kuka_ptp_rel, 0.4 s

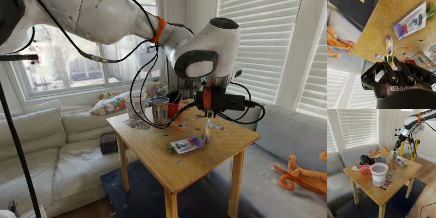R joints -8 10 -11 -105 30 129 -64, 668 -144 123, 39 25 -89, -51 86 2, 29. Camera 133 -437 385, 64 67 -38, 72 -70 -3

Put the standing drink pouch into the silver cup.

PTP_REL {A1 -0.40, A2 0.03, A3 0.46, A4 0.04, A5 -0.35, A6 0.01, A7 -0.08}
GRIP(0.1)
